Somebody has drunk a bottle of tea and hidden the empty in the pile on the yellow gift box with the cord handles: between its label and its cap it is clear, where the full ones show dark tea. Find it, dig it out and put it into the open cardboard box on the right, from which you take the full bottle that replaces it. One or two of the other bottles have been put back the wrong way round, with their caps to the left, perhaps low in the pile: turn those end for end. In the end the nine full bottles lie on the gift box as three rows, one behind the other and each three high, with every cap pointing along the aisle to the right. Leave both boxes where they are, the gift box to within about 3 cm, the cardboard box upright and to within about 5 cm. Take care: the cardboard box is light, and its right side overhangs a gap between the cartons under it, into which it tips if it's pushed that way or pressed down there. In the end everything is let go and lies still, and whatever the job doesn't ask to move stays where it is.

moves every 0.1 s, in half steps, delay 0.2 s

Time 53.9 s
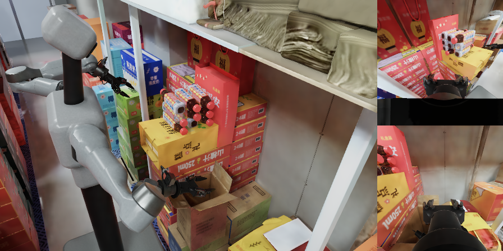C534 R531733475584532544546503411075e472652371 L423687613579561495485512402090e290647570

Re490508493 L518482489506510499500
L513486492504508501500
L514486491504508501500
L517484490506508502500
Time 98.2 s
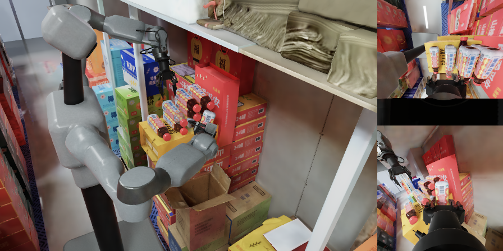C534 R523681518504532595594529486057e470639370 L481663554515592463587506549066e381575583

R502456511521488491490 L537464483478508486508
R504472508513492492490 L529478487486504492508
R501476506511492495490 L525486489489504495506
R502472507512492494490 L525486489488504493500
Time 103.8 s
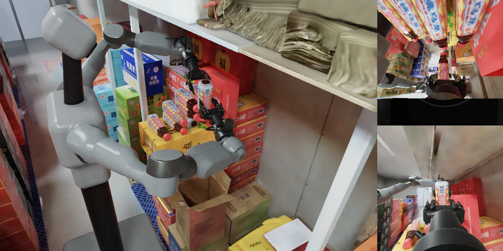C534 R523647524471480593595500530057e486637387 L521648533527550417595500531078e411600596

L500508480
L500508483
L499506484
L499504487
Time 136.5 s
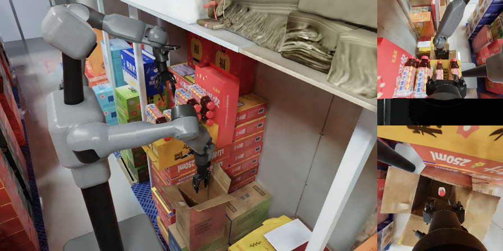C534 R521771503500600500573500568062e501629442 L480664553518594470414500449065e382570574

R505388504e471420482
R505402504e472430487
R506416499
R500454500
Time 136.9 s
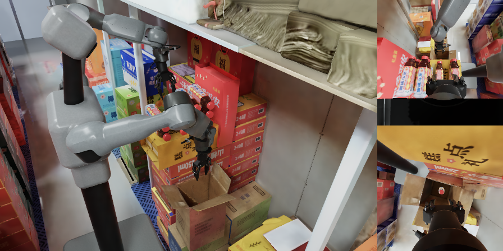C534 R521750503499600501574500567062e497615437 L480664553518594470414500449065e382570574

R502484501
hold
hold
hold
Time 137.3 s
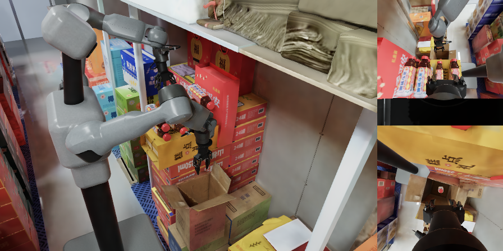C534 R521742503500600501574499568062e494609436 L480664553518594470414500449065e383570574

hold
L510500507
L521500513500500497500
L527500517498500496500
L527500517498500496500
L526500519498500496500
L524500518498500496500e513516522
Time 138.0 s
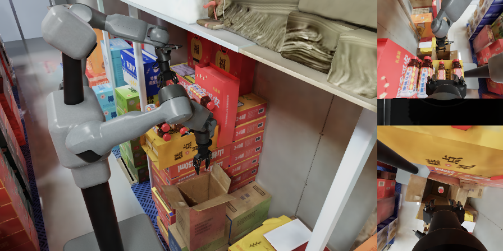C534 R521742503500600501574500568062e494609436 L484664555519593470414502449065e385571575

L524498518497500498500e512516524
L525498513495500496500
L528498516
L527500517498500496500
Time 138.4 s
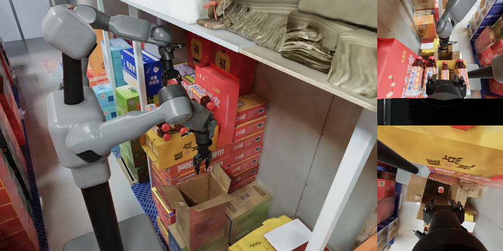C534 R521742503500600501574500568062e494609436 L488664559521592468414503450065e388573578

L525500516
L522498514498500496500
L521498513
L517500510
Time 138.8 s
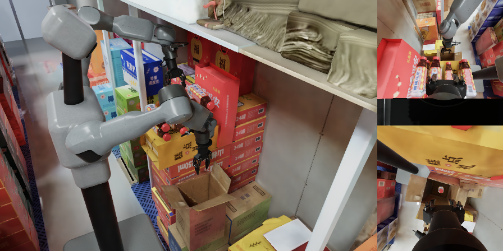C534 R521742503500600501574500568062e494609436 L493664562523591467414504449065e391575580

L511500508498500499500
L511500505e502510514
L512500507500500497500
L512500507
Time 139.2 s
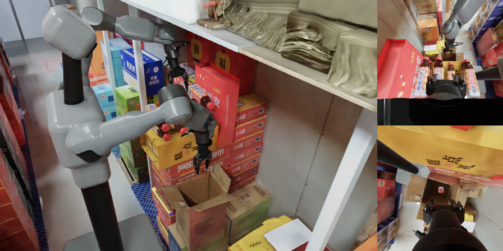C534 R521742503500600501574500568062e494609436 L496663564525591467414505449065e393576581

L511500508498500496500
L511500508
L510500507
L510500507
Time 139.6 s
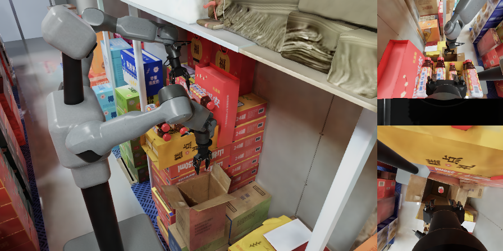C534 R521742503500600501574500568062e494609436 L499663565526590466414506449065e394578583

L509502504
L508502503
L506500505
L508500506498502499500
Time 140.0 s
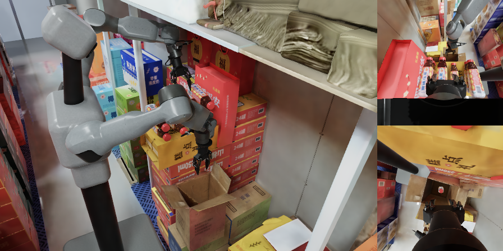C534 R521742503500600501574500568062e494609436 L500663566527590466414506449065e395578583

L509500504
L506502505
L506500505500500497500
L508500503
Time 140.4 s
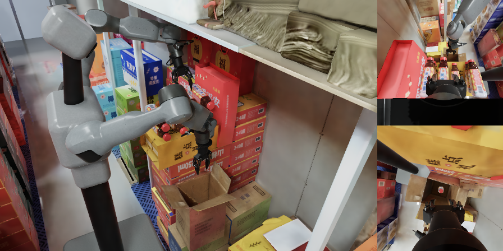C534 R521742503500600501574500568062e494609436 L502663567527590465414506450065e396579584

L508500506
L506502505
hold
hold
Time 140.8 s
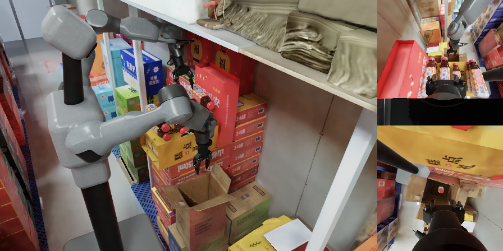C534 R521742503500600501574500568062e494609436 L503663568528589465414507450065e397580584

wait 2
L497512500
L496524502
L494532501
L493534502
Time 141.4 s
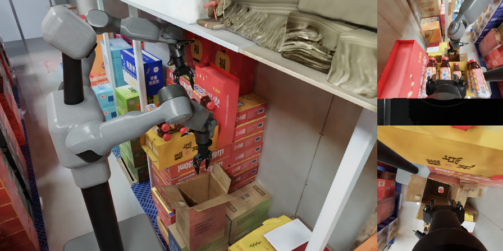C534 R521742503500600501574500568062e494609436 L504663568528589465414508450065e397580584

L494522501
L494524501
L497528500
L497532500
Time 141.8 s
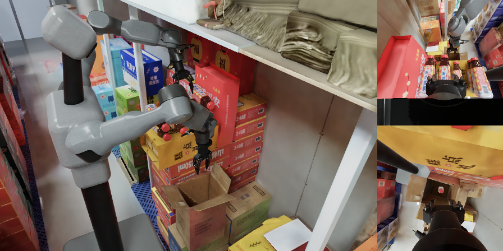C534 R521742503500600501574500568062e494609436 L503669569528589465414508450065e398581586

L497524500
L497518500e499512514
L497518500e499512514
L498512499497500500472
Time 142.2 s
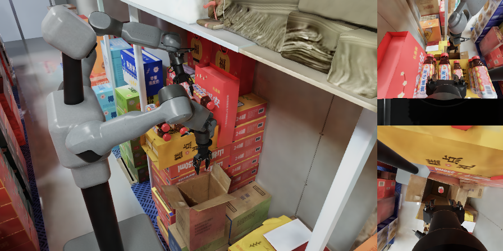C534 R521742503500600501574500568062e494609436 L503674569528589465414508450065e398582587

L498506499497500500472
L498502499500500500481
L500502500500498500482
L500502500500498500483
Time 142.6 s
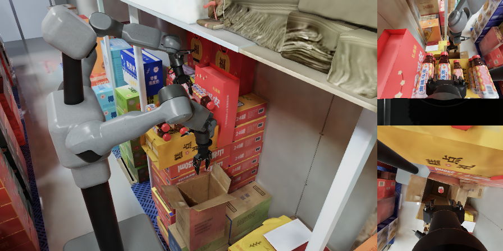C534 R521742503500600501574500568062e494609436 L503675569528589464414507450056e398584588

L500502500500500500483
L500484500
L498466499
L502448501
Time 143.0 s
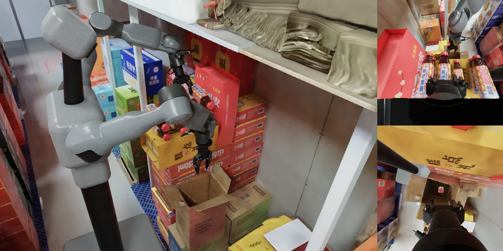C534 R521742503500600501574500568062e494609436 L503675569528589464414507450056e398584588

L508436503
L507456500
L508476499
L504490498
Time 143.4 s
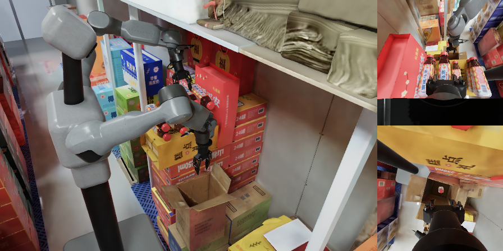C534 R521742503500600501574500568062e494609436 L502669569527590465414506450056e397582587

L504490498
L504490498
L504490498
L503492500
L503494500
L501496498
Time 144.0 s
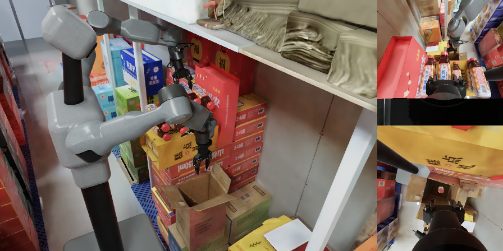C534 R521742503500600501574500568062e494609436 L503667569528589465414507450056e397582587

hold
hold
hold
hold
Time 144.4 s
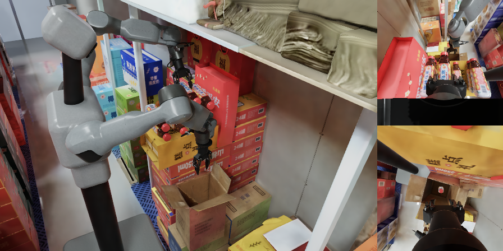C534 R521742503500600501574500568062e494609436 L503666569528589465414507450056e396581586

L489500495
L479500487
L475502484
L472504484502500501490
L477504488
L477502488
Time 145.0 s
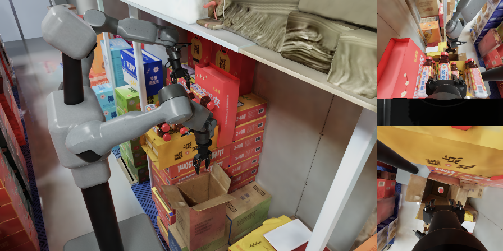C534 R521742503500600501574500568062e494609436 L499666566528589465414507450056e393580586

L474502488
L473502486502500501490
L473504486
L472504484
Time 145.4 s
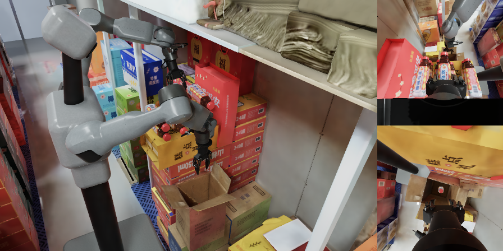C534 R521742503500600501574500568062e494609436 L495666564528590466414507450056e389578586

L472504487500500503490
L473502486
L477502488502500501490
L477502488
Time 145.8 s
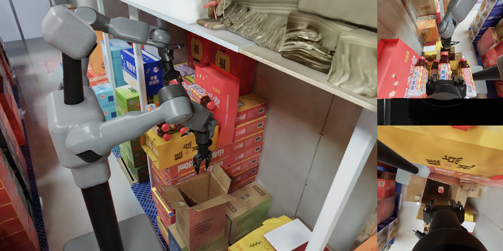C534 R521742503500600501574500568062e494609436 L490666560527590466414507450056e385577585

L475504487
L473504486502500501490
L473504486
L472502484
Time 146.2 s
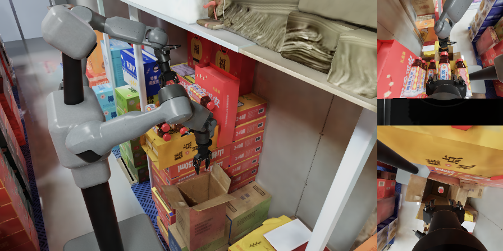C534 R521742503500600501574500568062e494609436 L485666558527591467414507450056e381576585

L472504484502500501490
L473504486
L478504489
L478502489502500501490
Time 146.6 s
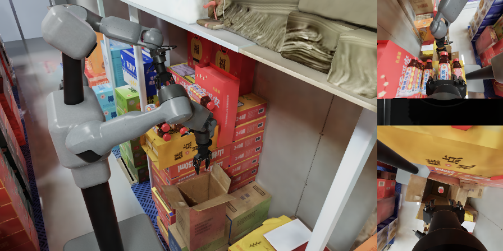C534 R521742503500600501574500568062e494609436 L480666554526591468414507450056e376575584

L475502487e483486480
L472502484e482484477
L472504487503500502490
L472506487
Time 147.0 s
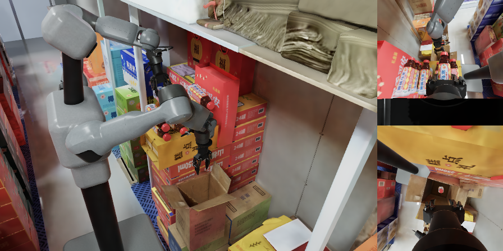C534 R521742503500600501574500568062e494609436 L476666551526591469414507450056e373573581

L473504486
L481502489
L483506490e489490482
L478512489502500501490e487488478
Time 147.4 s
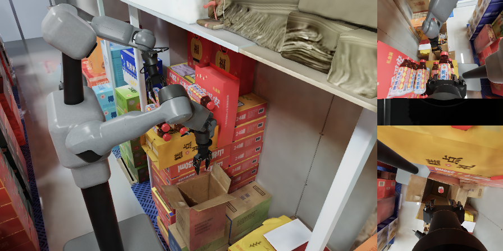C534 R521742503500600501574500568062e494609436 L471666549525592470414507450056e369571579

L474516488
L473514486
L481510491
L491518499e501494488
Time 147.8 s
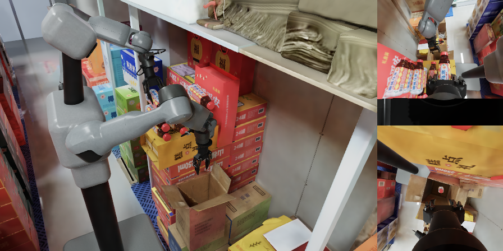C534 R521742503500600501574500568062e494609436 L467667546525592471414507450056e366570576

L497528500e510494490
L494530501
L494526501
L497522500
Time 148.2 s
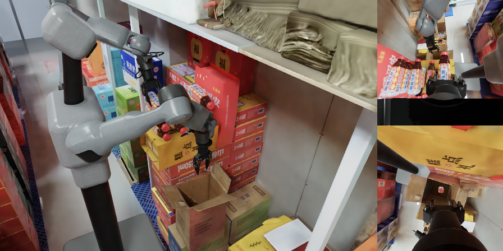C534 R521742503500600501574500568062e494609436 L465670545525592471414508450056e365569574

L499514502500500503514
L499508502500500503511
L499504502500500500508
L494506501
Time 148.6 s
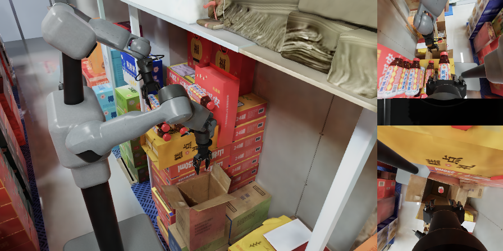C534 R521742503500600501574500568062e494609436 L465673545525593471414507450061e367569575

L494506501
L497506500
L497480500
L497454500
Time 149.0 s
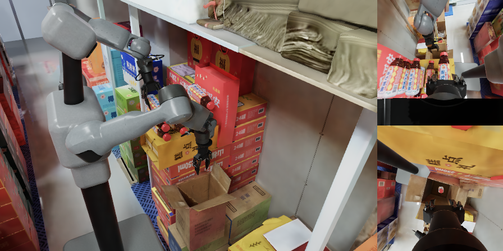C534 R521742503500600501574500568062e494609436 L465673545525592471414507450066e366569575

L503432502
L504428501
L506456502
L505484504
